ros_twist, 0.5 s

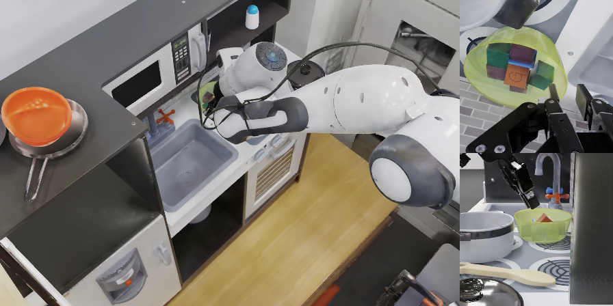R 834 -89 64, 50 6 -86, -31 94 -12, 26. Camera 226 446 1031, 40 -40 -82, -71 -71 0

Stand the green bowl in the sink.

twist: {linear: {x: 0.003, y: 0.000, z: -0.018}, angular: {x: 0.00, y: 0.00, z: 0.00}}
gripper: {position: 0.027}
